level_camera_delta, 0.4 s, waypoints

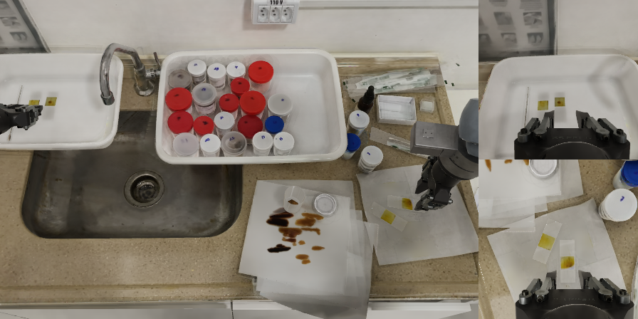R 350 801 296, 0 100 -1, 21 0 98, 33. L -421 750 476, 2 74 67, 100 1 -4, 34. Camera 836, 0 90 43, 100 0 0

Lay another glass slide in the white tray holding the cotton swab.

R499517502500499501501 L521471469498510501500
